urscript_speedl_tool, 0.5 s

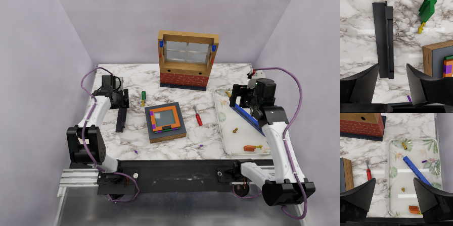R 335 685 474, -2 55 83, 100 -1 3, 83. L -261 831 518, 5 86 52, 100 -8 3, 61. Camera 949, 0 87 50, 100 0 0

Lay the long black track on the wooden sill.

speedl(in_tool([0.000, 0.000, 0.000, 0.00, 0.00, 0.00]), a=5) # right
rq_move(0) # right
speedl(in_tool([-0.012, -0.019, 0.027, 0.07, -0.13, -0.01]), a=5) # left
rq_move(70) # left
